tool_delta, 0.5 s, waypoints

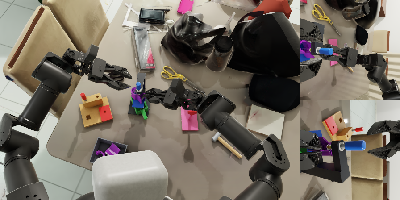R -5 1031 507, -83 44 35, 38 -1 93, 4. L -75 929 515, 89 45 -12, -13 0 -99, 36. Camera 1164, 1 91 42, 100 -1 0

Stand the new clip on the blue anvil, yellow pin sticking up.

R500500499500500500496 L514501485500473501501
